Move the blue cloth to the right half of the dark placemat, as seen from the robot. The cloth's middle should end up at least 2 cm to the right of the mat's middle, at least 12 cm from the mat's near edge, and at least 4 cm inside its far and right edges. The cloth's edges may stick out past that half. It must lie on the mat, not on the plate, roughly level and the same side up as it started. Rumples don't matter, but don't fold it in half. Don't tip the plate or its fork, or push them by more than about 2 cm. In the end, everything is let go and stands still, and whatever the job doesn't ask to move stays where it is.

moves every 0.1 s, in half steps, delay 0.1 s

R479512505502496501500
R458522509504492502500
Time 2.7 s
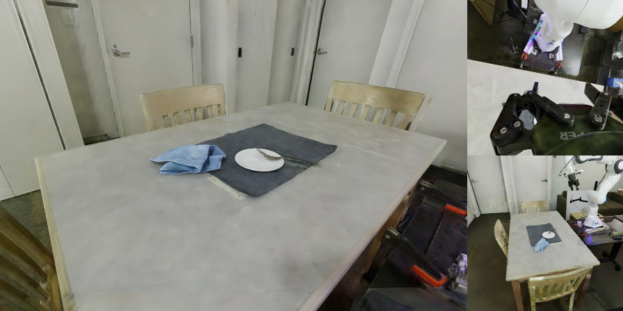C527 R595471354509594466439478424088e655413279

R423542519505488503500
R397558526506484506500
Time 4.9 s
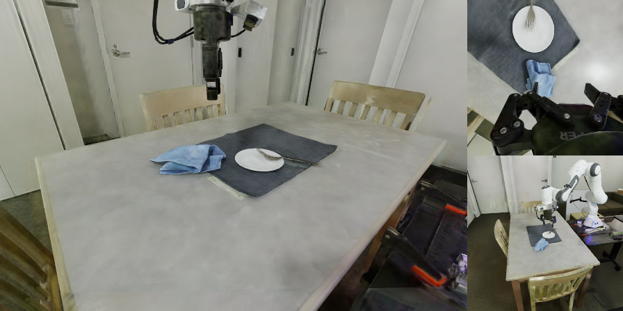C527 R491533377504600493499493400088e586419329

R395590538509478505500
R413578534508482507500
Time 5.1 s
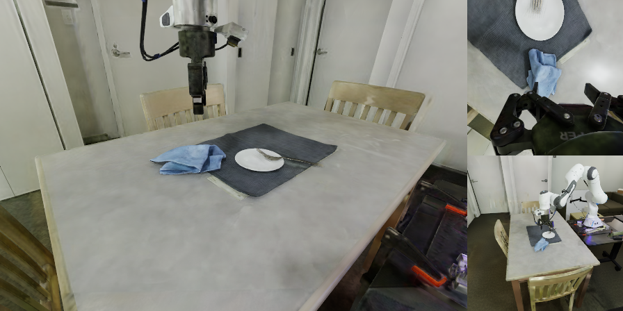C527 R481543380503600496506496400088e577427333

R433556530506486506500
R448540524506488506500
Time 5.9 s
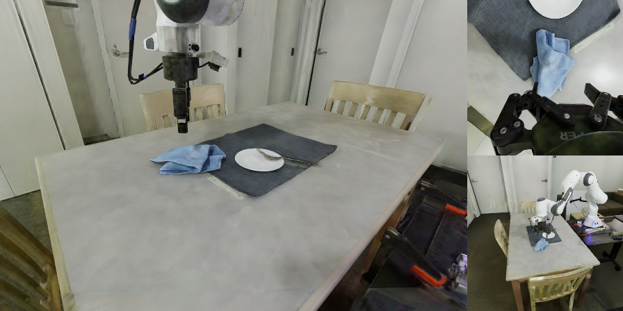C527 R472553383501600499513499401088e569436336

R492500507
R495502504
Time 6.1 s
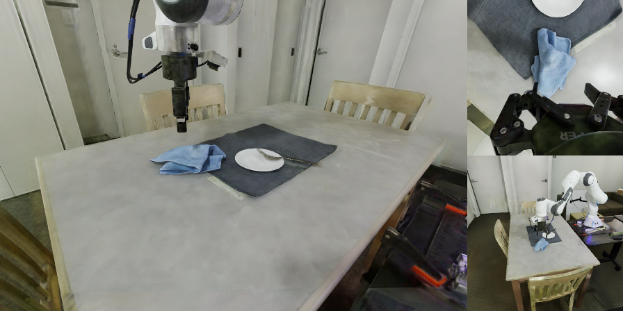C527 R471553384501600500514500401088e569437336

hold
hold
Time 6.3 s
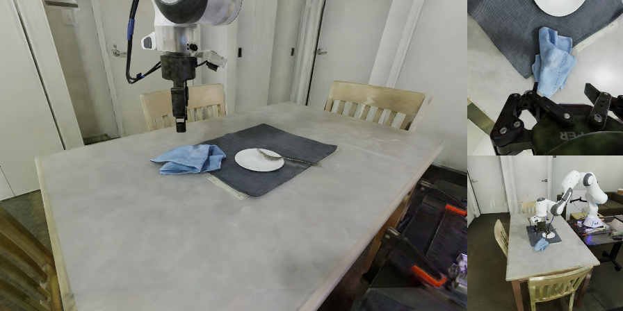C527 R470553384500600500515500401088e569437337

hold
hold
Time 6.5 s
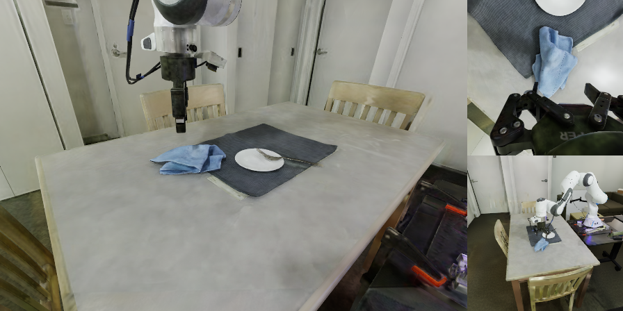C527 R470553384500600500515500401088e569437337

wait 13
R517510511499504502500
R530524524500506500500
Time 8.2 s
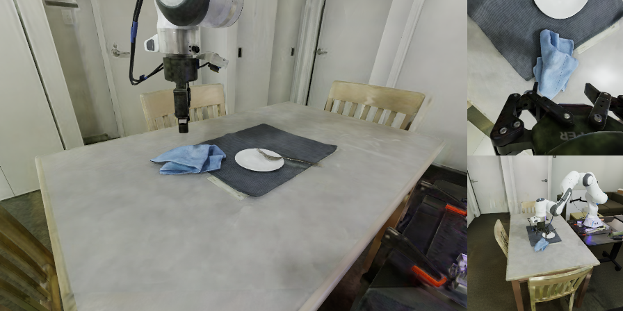C527 R473554386501600499514499401088e569437338

R529546525501506503500
R518550517503506504500
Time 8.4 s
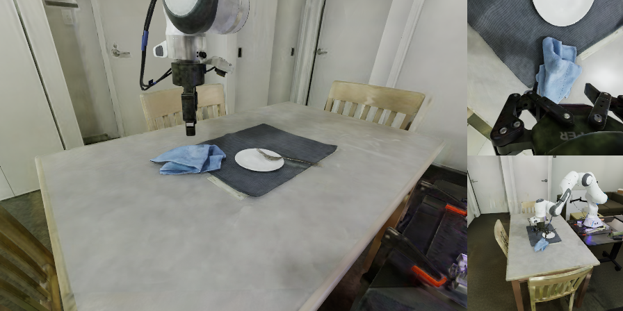C527 R476558389502600499512499401088e570438339

R506550510502504505500
R499542506502504505500
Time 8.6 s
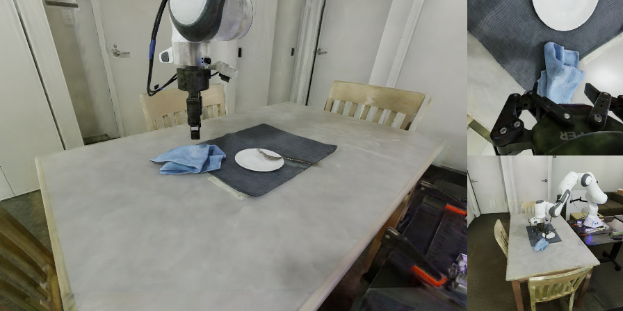C527 R478560390502600499511498401088e570438340

R497542505502504505500
R497538505503504504500
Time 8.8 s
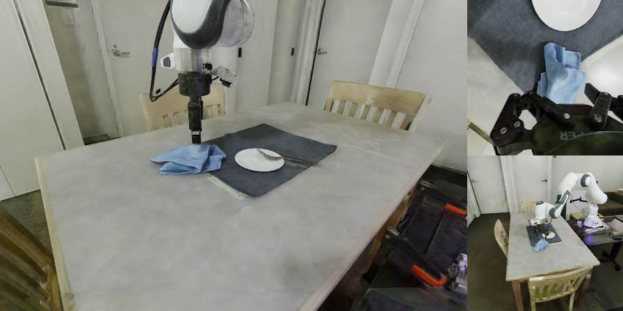C527 R479563390502600499510498401088e569439341

R494530506503504504500
R494526506503504504500
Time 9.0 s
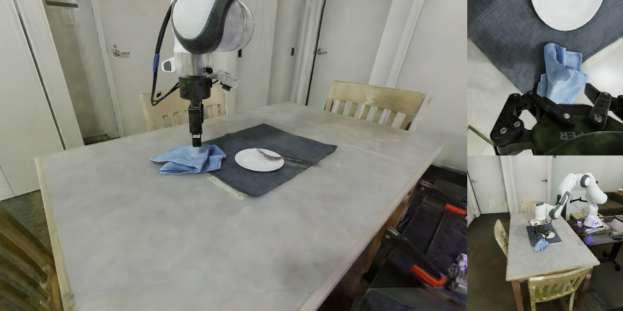C527 R479565390502600498510498401088e569440341

R493524508503504506500
R492518507503504506460
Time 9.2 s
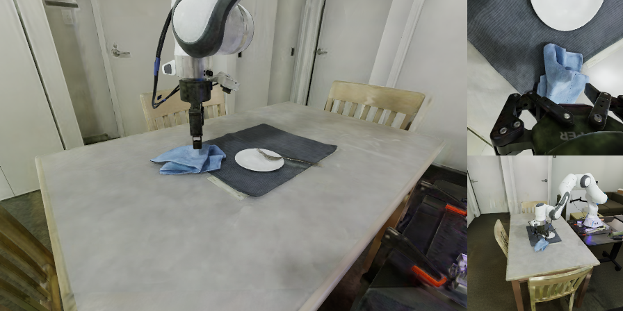C527 R479566390503600498510498401088e569441341

R493516508503504506460
R494512506503504504460
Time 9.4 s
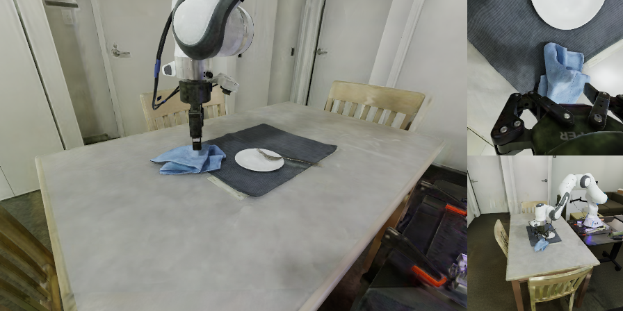C527 R479567390502600499510498401081e568441341

R494512506503504504460
R494510506503504504460
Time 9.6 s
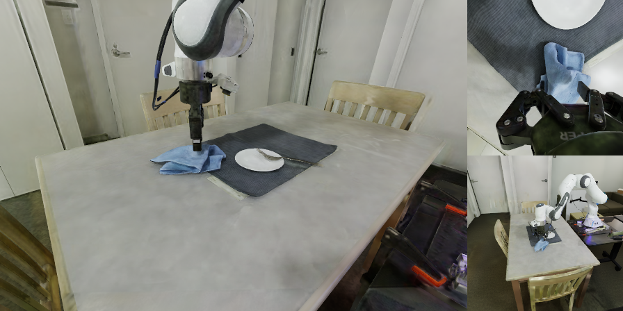C527 R479567390502600499510498401062e568441341

R494510506503504504460
R497510505503504504460
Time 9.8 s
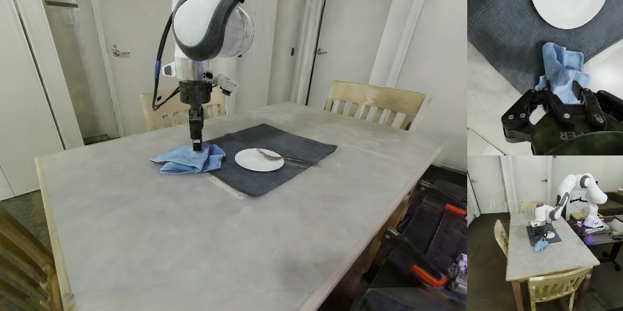C527 R478567390501600499510499401042e568441341

R499508502501502503463
R501506498502502501472
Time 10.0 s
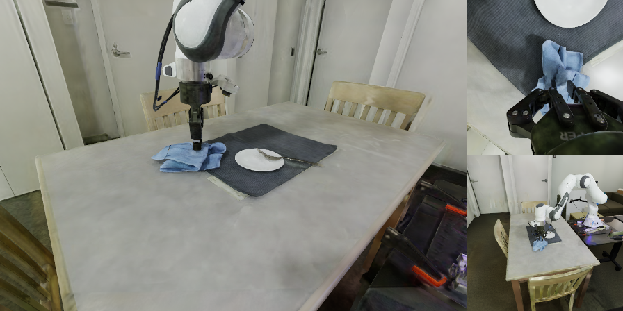C527 R478568391500600499510499400025e568441341

R501506498500502500478
R500504496500500500478
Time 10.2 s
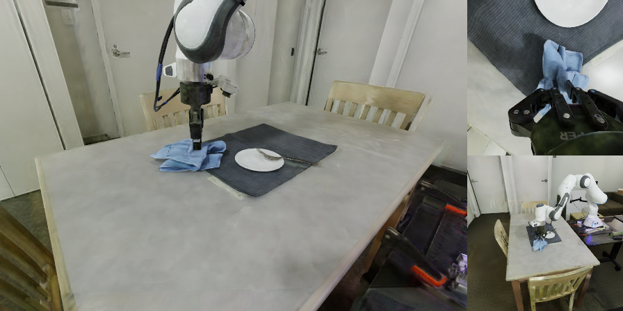C527 R478568391500600500509500400023e568441341

R500504496500500500478
R502504496
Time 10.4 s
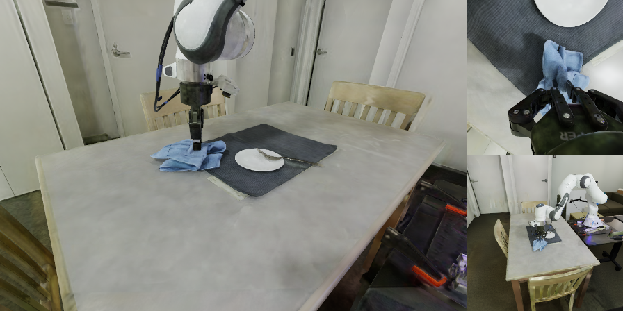C527 R478568391500600500509500400023e568441341

R502504496
R502502496
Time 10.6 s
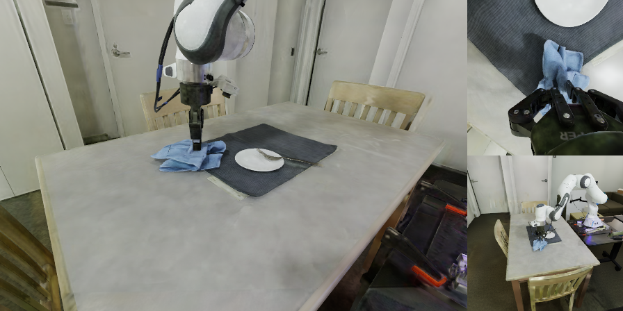C527 R478568391500600500509500400022e568441341

R502502496
R502490496
R502476496
R502476496
R502476496
R502476496
R502478496
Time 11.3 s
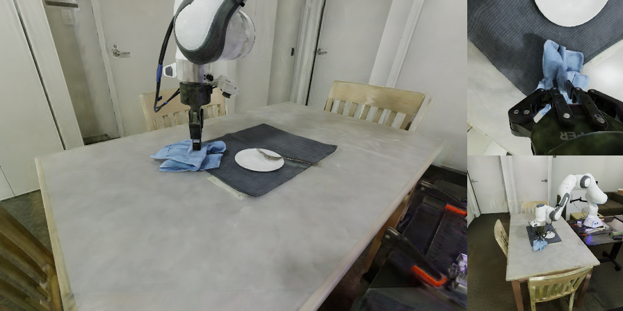C527 R478568391499600500509500400022e568441341

R504478497
R506482497
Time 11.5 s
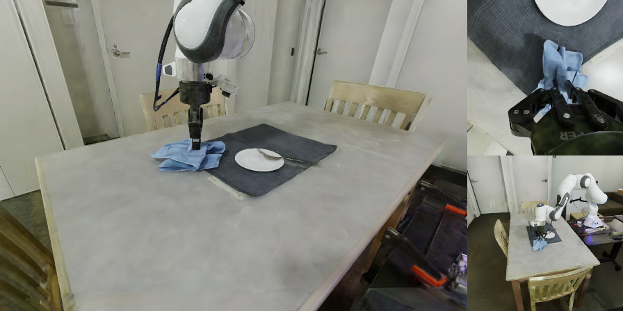C527 R477567391499600500509500400022e568441341

R505486498
R504492500
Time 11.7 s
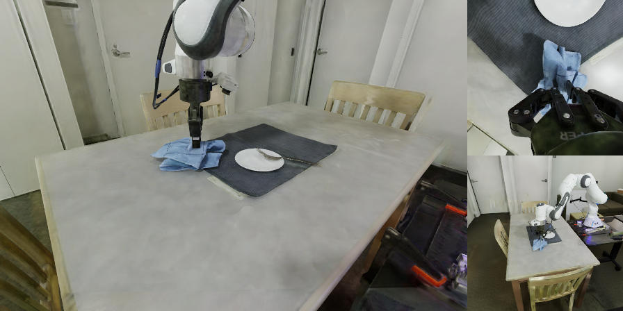C527 R478566391500600500509500400022e568440340

hold
hold
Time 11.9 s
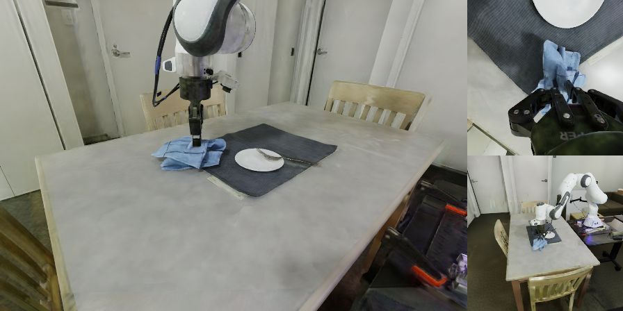C527 R478565390500600500509500400022e569439340

R500504500
R499504502
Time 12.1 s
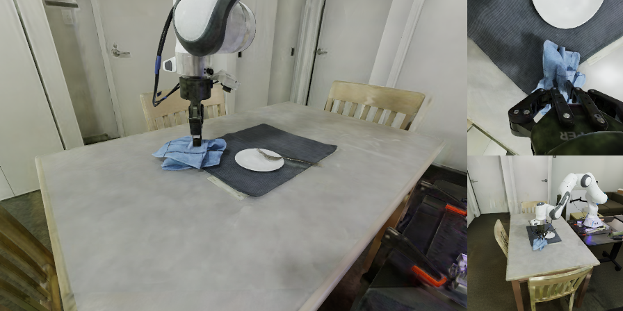C527 R478565390500600500509500400022e569439340

hold
R498502504
R498502504
R496502503
R498502504
R498502504
R496502503
R496502503
R497502501
R497502501
R497502501
R497502501
R497502501
R499502513
R503502527
R511500554
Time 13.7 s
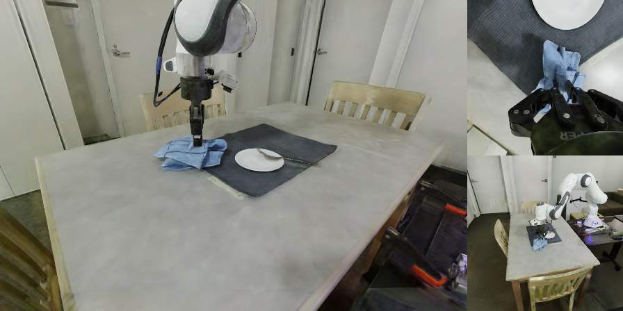C527 R479565391500600500508500400022e569439340

R517500573
R524500598
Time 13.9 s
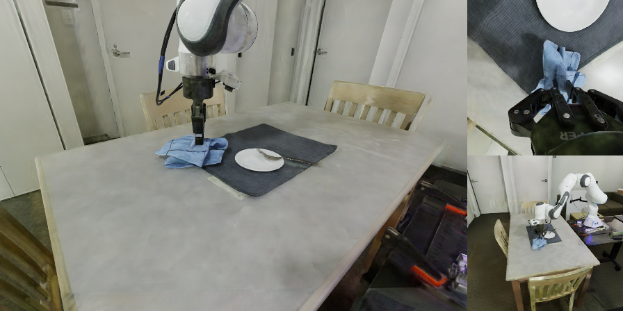C527 R480565394500600500508500400022e570440342

R529502609
R536504613
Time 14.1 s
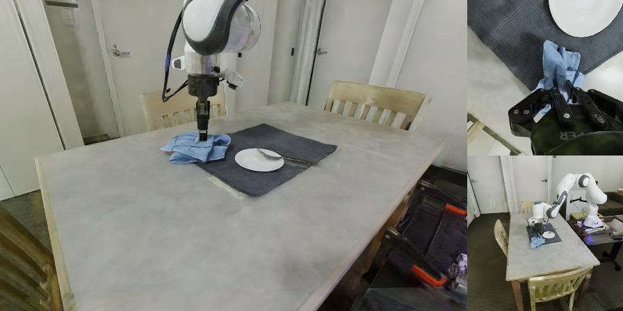C527 R482565402499600500508500400022e570441344

R539504613
R552504600
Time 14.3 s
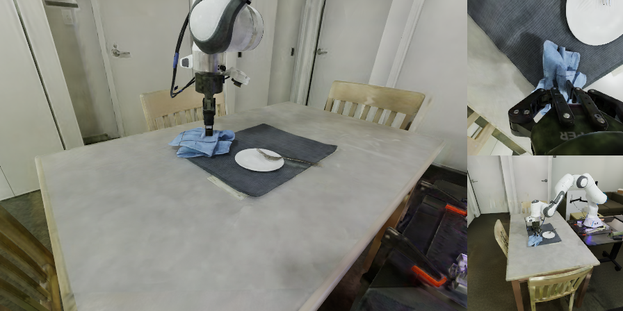C527 R486564410499600501508501400022e572443348

R565504588
R581504572
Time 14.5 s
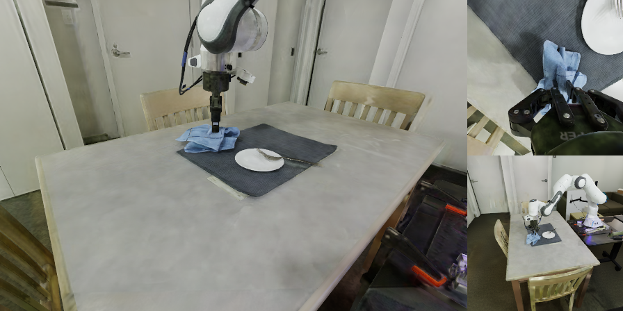C527 R490565419499600501508501400022e573444351

R593502563
R604500552
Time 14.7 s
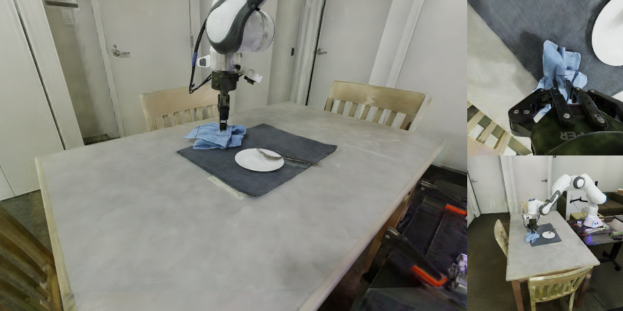C527 R496565425499600500508500400022e576444354

R610496545
R614492538
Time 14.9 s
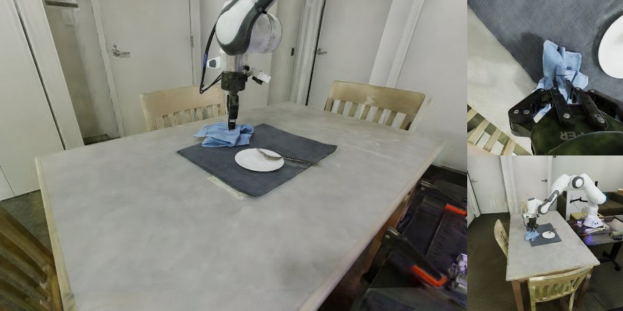C527 R503566430500600500508500400022e578444356

R616486534
R620484532
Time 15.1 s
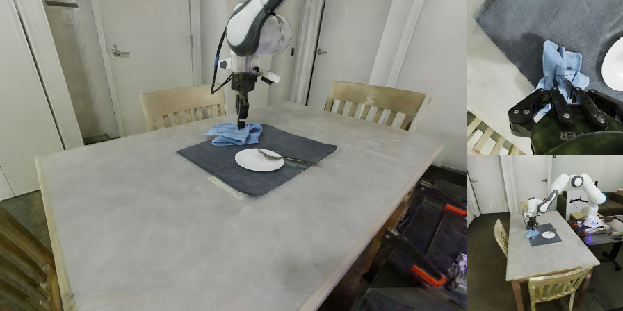C527 R511567434501600499508499400022e581443358

R620484532
R611488527
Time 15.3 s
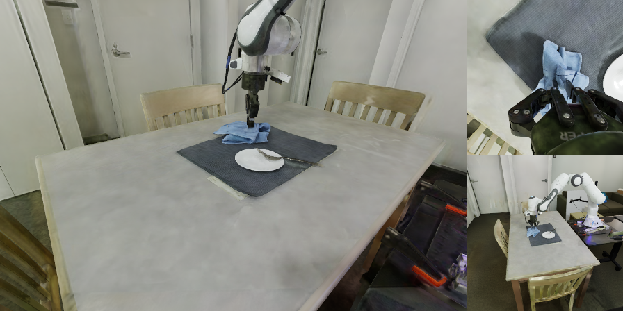C527 R520567438501600499508499400022e585441359

R601492524
R581496515
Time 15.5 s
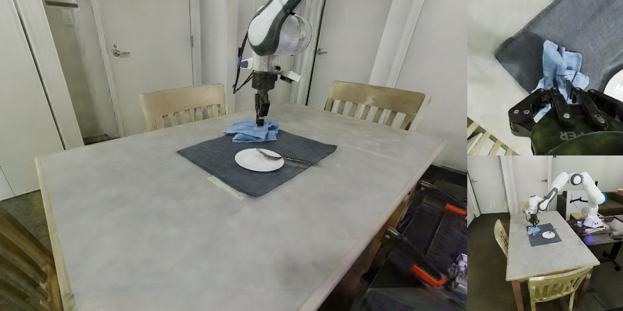C527 R528567441501600499508499400022e588439360

R564498508
R545498502
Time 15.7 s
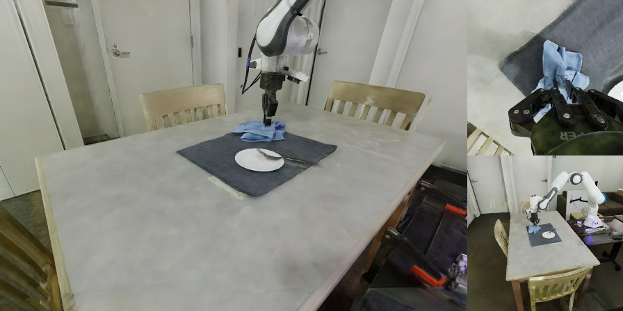C527 R534567444501600499508499400022e590438361

R531498497
R522498494
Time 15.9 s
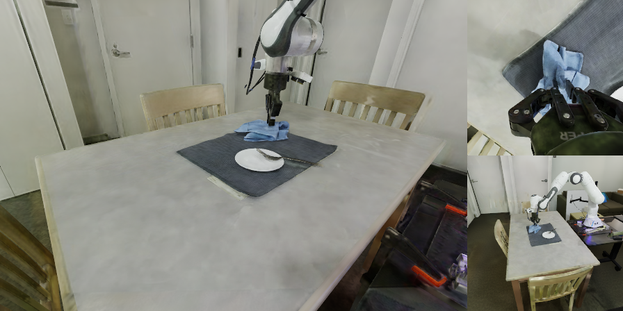C527 R537568445500600499508499400022e591438361

R516496493
R514496492
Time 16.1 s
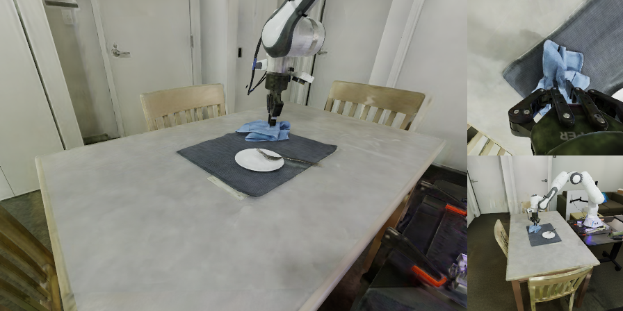C527 R538568445500600499508499400022e592437361

R512494491
R512494491
R512494491
